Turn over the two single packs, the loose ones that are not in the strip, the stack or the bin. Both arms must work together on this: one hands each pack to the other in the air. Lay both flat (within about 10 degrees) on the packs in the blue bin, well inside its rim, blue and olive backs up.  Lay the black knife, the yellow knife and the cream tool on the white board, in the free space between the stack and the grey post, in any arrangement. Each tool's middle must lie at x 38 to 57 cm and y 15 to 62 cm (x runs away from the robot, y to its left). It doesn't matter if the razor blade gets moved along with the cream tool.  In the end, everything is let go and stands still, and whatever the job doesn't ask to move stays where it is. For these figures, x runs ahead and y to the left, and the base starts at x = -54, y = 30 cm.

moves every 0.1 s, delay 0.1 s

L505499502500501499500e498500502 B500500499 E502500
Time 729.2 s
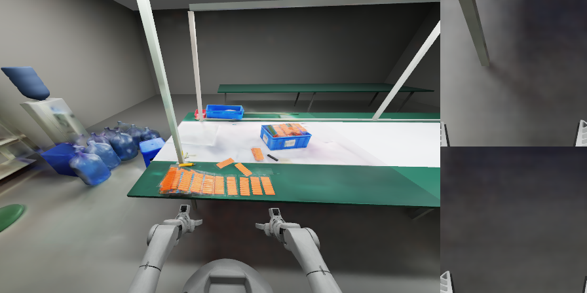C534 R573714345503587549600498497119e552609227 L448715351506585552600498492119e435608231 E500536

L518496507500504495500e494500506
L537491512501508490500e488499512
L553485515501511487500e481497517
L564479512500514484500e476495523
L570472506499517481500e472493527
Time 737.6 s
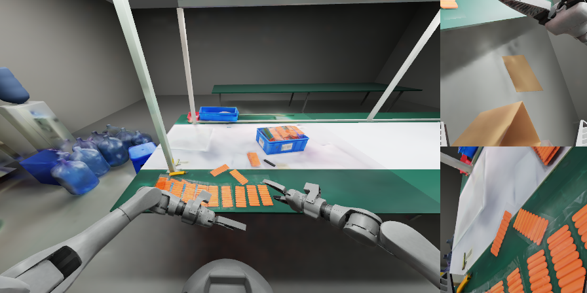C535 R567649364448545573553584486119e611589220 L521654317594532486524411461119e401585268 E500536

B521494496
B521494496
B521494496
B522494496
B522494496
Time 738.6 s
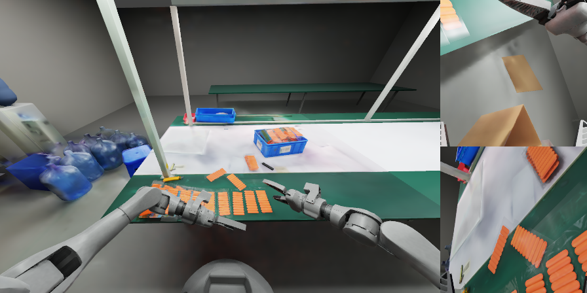C535 R566647360449545573553584485119e609587216 L520653313594532485524411461119e399583266 E500536

B521494497
B521494496
B521494496
B521494496
B521494496
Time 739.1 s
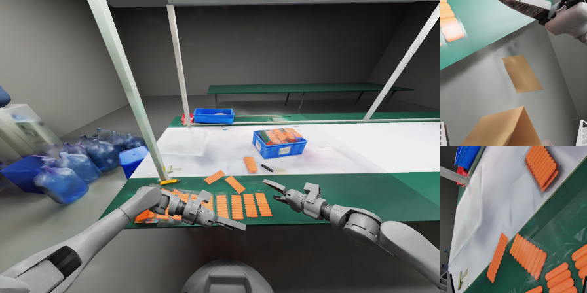C534 R568647361449545573553584485119e610587216 L521653314594532485524411461119e400583267 E500536

B521494496
B521494496
B521494496
B522494496
B522494496
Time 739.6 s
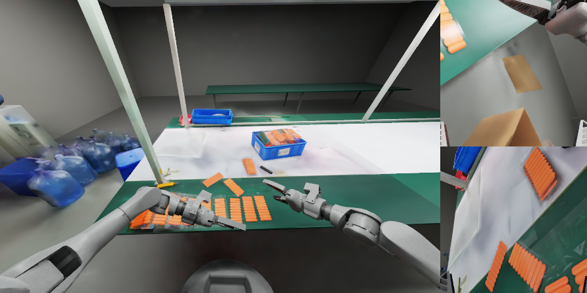C535 R568648359449545573553584485119e612588215 L522653312594532485524411461119e401584264 E500536

B522494496
B521494497
B521494497
B521494496
B521494496
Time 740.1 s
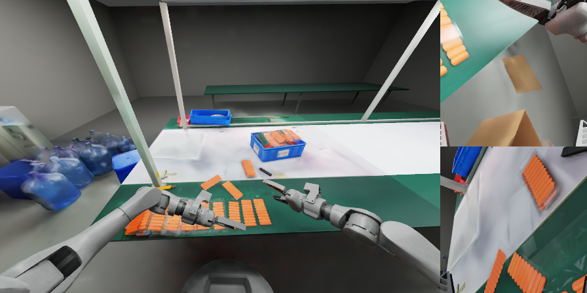C534 R567648359450545574553584485119e608588214 L520654313594532484523411461119e398584267 E500536

B521494496
B521494496
B521494496
B521494496
B521494496
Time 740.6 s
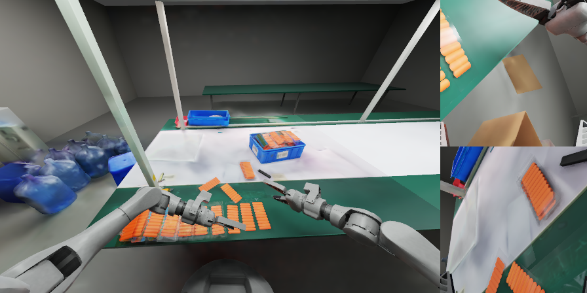C535 R570654359449545573553584485119e613594215 L524659312594532485524411461119e403590264 E500536

B521494496
B522494497
B522494496
B522494496
B521494496
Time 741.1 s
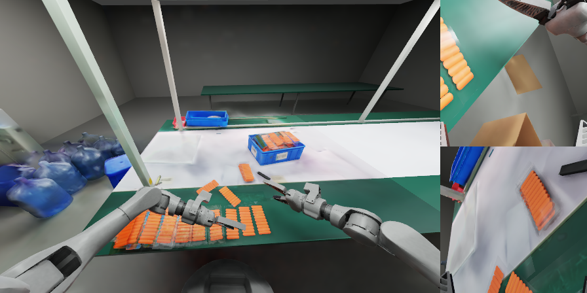C534 R567647361449545573553584485119e610587217 L521653315594532485524411461119e400583266 E500536

B521494496
B521494496
B521494497
B521494496
B521494496
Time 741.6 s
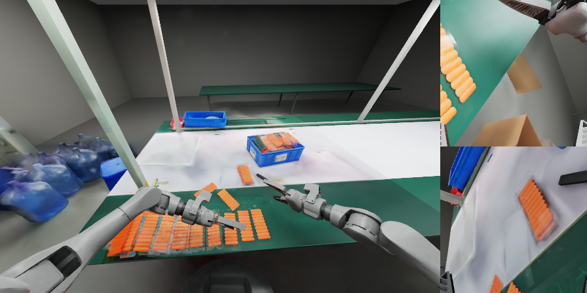C534 R564650361449545573553584485119e607590216 L517656314594532485524411461119e397586266 E500536

B521494496
B521494496
B522494496
B522494496
B522494496
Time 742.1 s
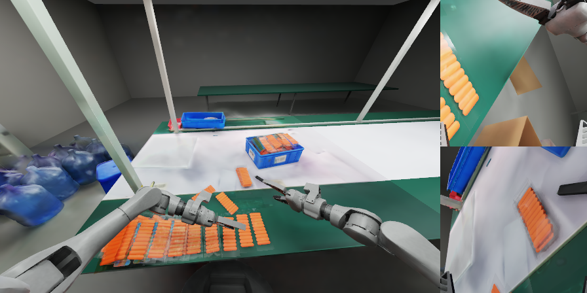C535 R567646361449545573553584485119e610586217 L520652314594532485524411461119e399582267 E500536

B522494497
B521494496
B521494496
B521494496
B521494496
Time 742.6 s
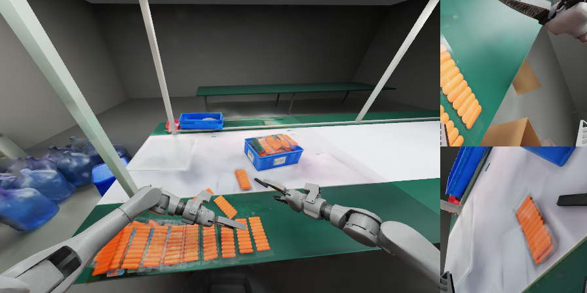C535 R568648359449545573553584485119e612588215 L522654312594532485524411461119e401584264 E500536

B521494496
B521494496
B521494496
B521495496
B522495496
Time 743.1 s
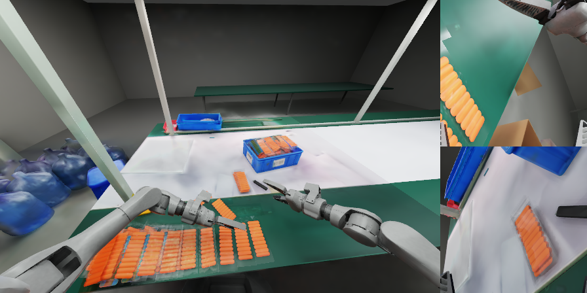C534 R567648361449545573553584485119e611588217 L521654314594532485524411461119e400584265 E500536

B522495496
B522494497
B521494497
B521494496
B521494496
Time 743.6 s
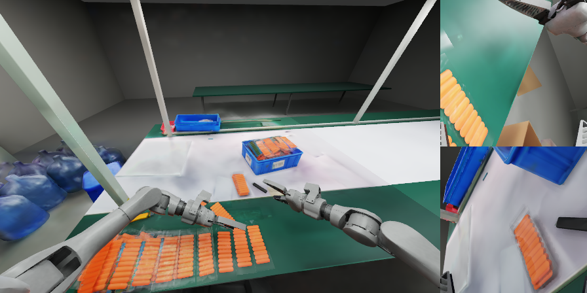C534 R566647363448545573553584486119e610587219 L520653316594532486524411461119e399583267 E500536

B521494496
B521494496
B522494496
B522494496
B522494496
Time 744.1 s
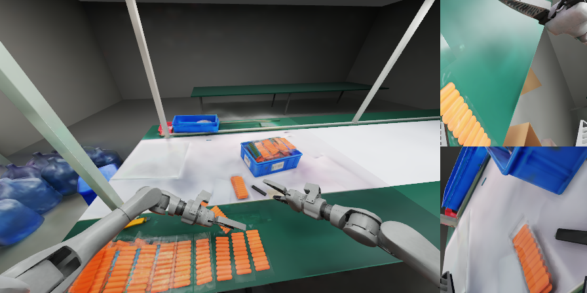C534 R572649360449545573553584485119e615589216 L525654313594532485524411461119e404585265 E500536

B522494496
B521494496
B521494496
B521494496
B521494497
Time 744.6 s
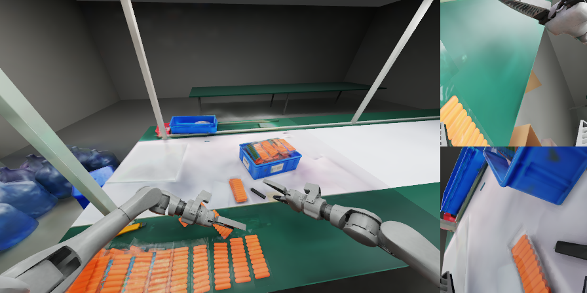C534 R564647360449545573553584485119e608587216 L518653313594532486524411461119e397583264 E500536

B516495498
B512497498
B507498499
hold
hold
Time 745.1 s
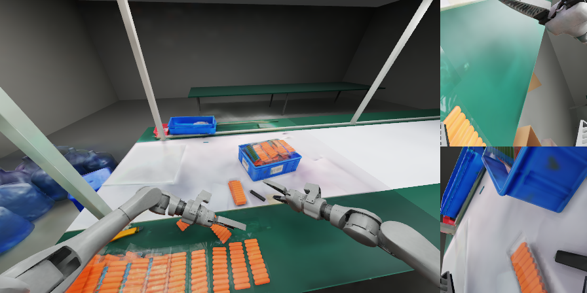C534 R564649364449545573553584485119e607589219 L518655317594532485524411461119e396585269 E500536

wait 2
L499503500501501502500e499498502
L494509503503502506500e496494506
L486517507507503512500e492487510
L477523512511504517500e488480513
L467526517513504521500e485473515
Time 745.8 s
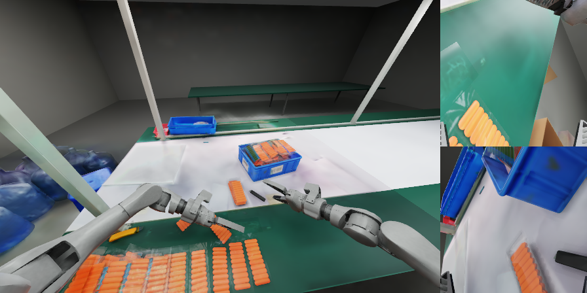C534 R564649364449545573553584485119e607589219 L514661318589543484533417454119e395581272 E500536

L457526524516504524500e484468516
L447524529517504526500e483464515
L439518533518503526500e483462512
L433511536518502526500e483460509
L432505536517501524500e485461506
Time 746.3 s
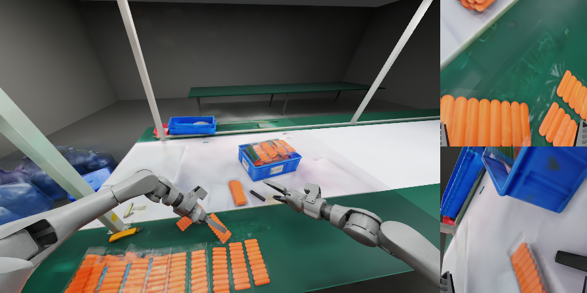C534 R564649364449545573553584485119e607589219 L488674331561579497557453433119e387566278 E500536

L434498535516500522500e487463502
L439492531515499519500e489467499
L449489525512499516500e491472498
L461490517509499512500e494479498
L476492512505500507500e496487498
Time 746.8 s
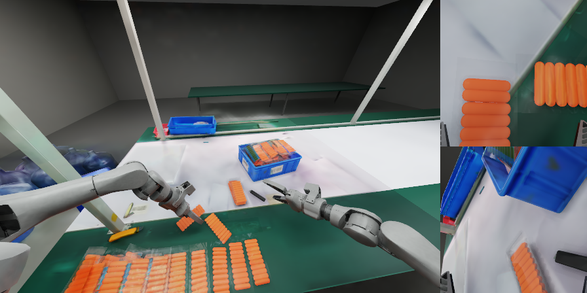C534 R564649364449545573553584485119e607589219 L458673346531593519567492426119e382551279 E500536

L490496505502500503500e498495499
L497499502
hold
hold
hold
